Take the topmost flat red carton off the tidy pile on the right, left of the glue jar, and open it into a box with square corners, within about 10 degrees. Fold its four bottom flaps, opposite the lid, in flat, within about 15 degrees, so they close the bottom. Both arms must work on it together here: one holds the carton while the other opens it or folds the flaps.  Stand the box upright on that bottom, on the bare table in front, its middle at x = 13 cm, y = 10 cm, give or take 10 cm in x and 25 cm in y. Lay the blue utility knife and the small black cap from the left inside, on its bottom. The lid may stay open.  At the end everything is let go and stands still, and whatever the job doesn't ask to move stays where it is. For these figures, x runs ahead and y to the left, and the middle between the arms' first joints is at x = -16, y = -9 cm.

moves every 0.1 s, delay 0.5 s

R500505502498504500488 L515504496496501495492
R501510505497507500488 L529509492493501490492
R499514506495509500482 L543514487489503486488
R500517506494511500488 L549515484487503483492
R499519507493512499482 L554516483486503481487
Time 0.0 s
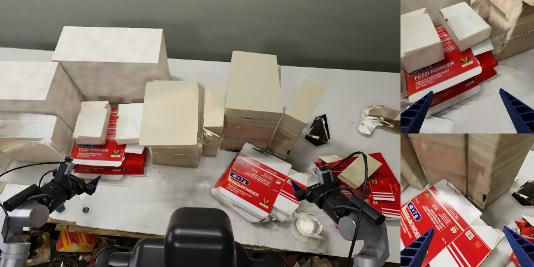C563 R599752333471557577594502534104e610720217 L392753339532559574591503458104e374717224

R499521508493513500487 L558517482486503480491
R498522509493514500481 L561517483485503480487
R498523508492515500488 L561518484484503480491
R498522509491515500482 L560518486485502480487
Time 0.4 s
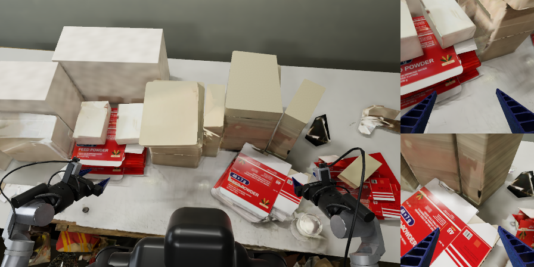C563 R601756336483561577598504519082e611716219 L407757335546562564588479457089e373716226

R499523509491515500488 L558519488485501481491
R500522509492515499482 L554519491485499484490
R502522508492515499488 L551519494486498486494
R503521508492514499481 L551520496486497486493
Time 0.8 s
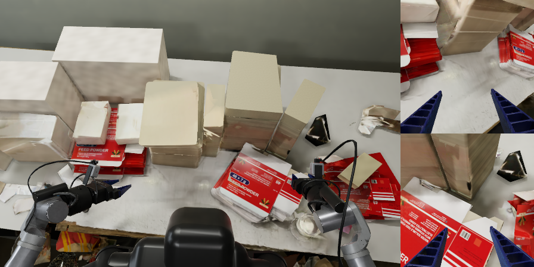C563 R601765340500569572600505495058e614708228 L432764328566557549575446463073e371716232

R503519508493514499487 L552521497485495485495
R504516507494512499482 L552523497484493485494
R504516506494510499488 L553523497484492484500
R503513504495508499482 L550523498485492484494
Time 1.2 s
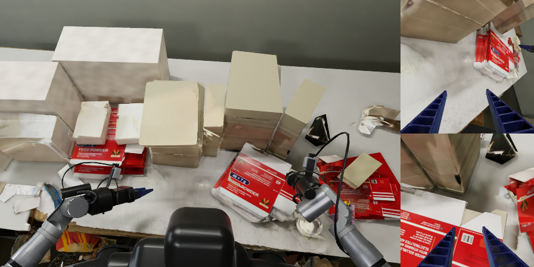C563 R601775344516578560595504469033e614694248 L456773325579548539558421481059e370719245

R502510504496506499488 L548523498485491484495
R501505502498504500500 L542522498486491486494
R501501501 L538520498487493488500
L530516499490494491494
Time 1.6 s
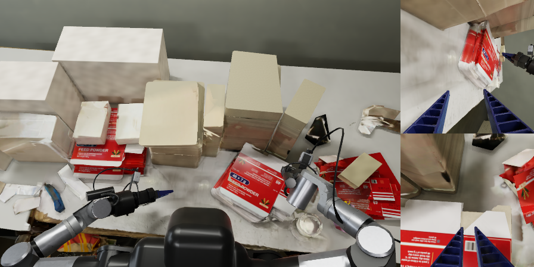C563 R602781346525582551589501454012e609682265 L475781324584540538542409503052e372728256

L524513500492495492495
L513508500495498496500
L503504500
hold
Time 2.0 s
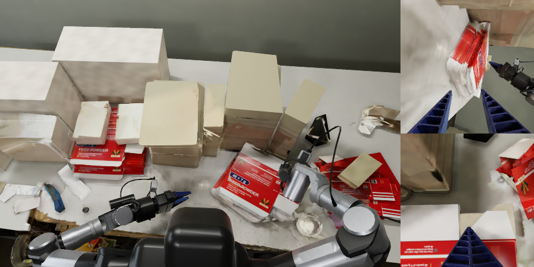C563 R602784347528584547586499450000e604678273 L493790324586530542520406527045e378744262

hold
hold
R500504501
R500507501500500499500
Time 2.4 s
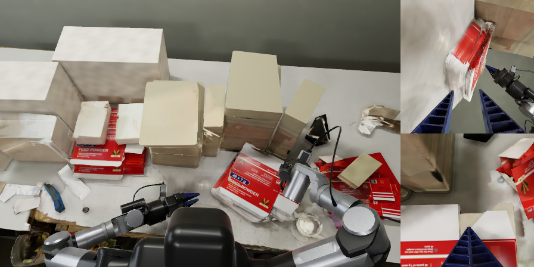C563 R602784347528584547586499449000e604678273 L499793324586527543513407534041e383750264

R498509501
R497509501501499499500
R497506500
R495504499
R490502500
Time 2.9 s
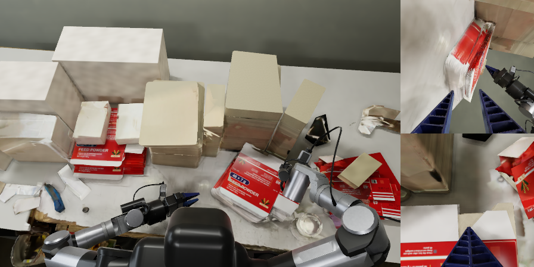C563 R602786347529584546586498449000e604679274 L499793324586528543513407534041e383750264

R485502499
R477502498
R472502498
R469502498
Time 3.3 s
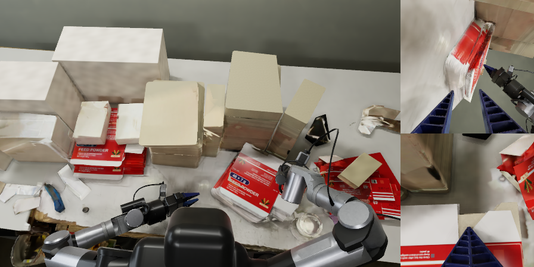C563 R602788348530583547586498449000e603679276 L499793324586528543513407534041e383750264

R470502498
R470502498
R470502498
R469502497
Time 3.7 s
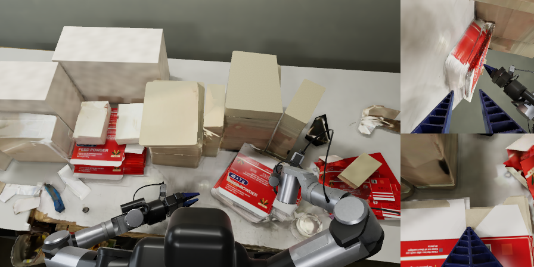C563 R594788347530583547586499448000e600679280 L499793324586528543513407534041e383750264

R470502497
R485494496
R501485496
R510478497
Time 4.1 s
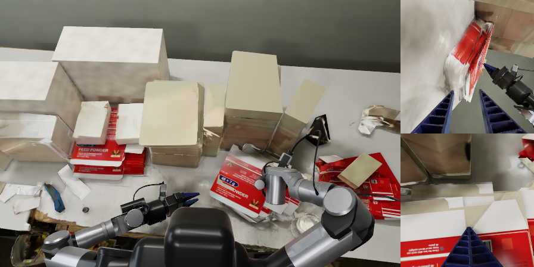C563 R582789347530583547586498448000e595678286 L499793324586528543513407534041e383750264

R510476497
R505486498
R501496500
hold
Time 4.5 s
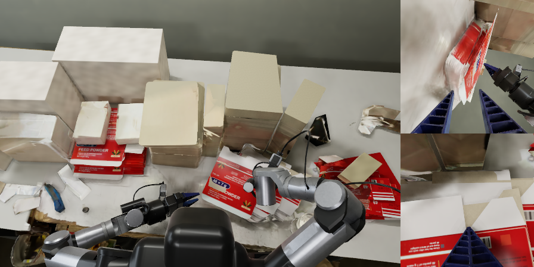C563 R577785346530583547586498449000e593676287 L499793324586528543513407534041e383750264

hold
hold
R505495497500493502500 L508501502
R510489496501487504500 L517503503501501499500
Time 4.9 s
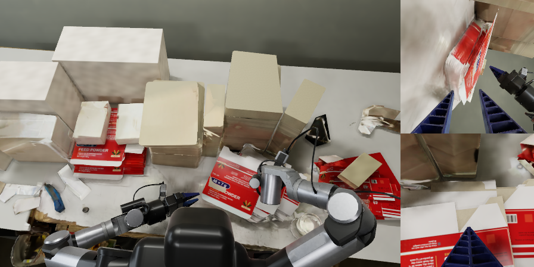C563 R579780345530583547586498449000e597675280 L499793324586528543513407534041e383750265

R515486494502484506500 L524503504e514508522
R515483493503481508500 L526505505500502499500
R516482492503481510500 L522503505501503500500
R517480494504480510500 L517502504
R516478495505481511500e512552449 L509498504500501500484
R514478495505482512500e505541461 L504494502500501499484
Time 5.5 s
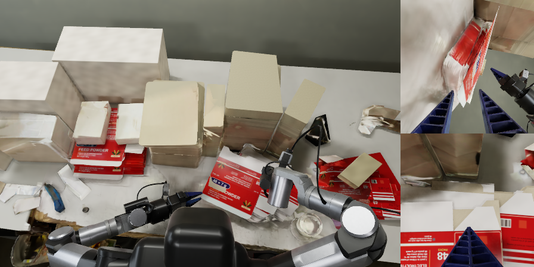C563 R583776344517584552594502465000e605681268 L504794325586527543512407534041e386751270

R511480496505485512500e501531474 L501489502500500500479
R509483497505489512500 L501483502501500500487e496482517
R506486496505491512500 L502481500501501500481
R505488496505491512500 L502483498500501500487
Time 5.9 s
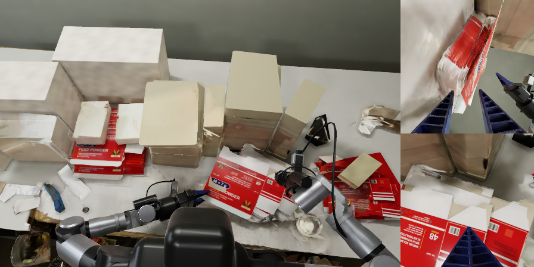C563 R588770340492583555599515492000e616698245 L511794327587526541513407533034e390752278

R504489497505491513500 L501487497500501500495
R504489497505491513500 L501492495
R504490496505492513500 L500483497498501499500
R504490496504492513500 L499476497495502498500
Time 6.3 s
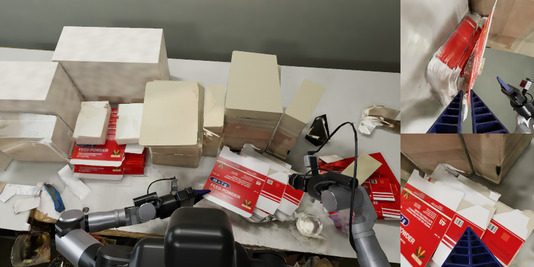C563 R591763337464574557593533516000e616711236 L511788329587526542512406533004e389746283

R503491495503492513500 L496468495491503496499
R502491495504493512500 L495463493488504495499
R501491493503494511500 L492459494488504494499
R500491492502494510500 L491459493487505494499
